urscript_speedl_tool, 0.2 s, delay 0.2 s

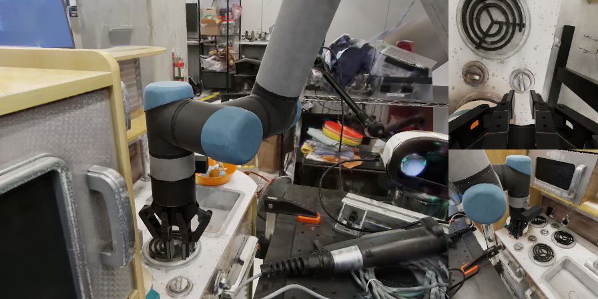R -86 388 508, 0 100 0, 99 0 -16, 21. Camera 483, 0 36 93, 100 0 0

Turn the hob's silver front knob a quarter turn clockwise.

speedl(in_tool([-0.002, 0.001, 0.037, 0.00, 0.00, 0.00]), a=5)
rq_move(192)
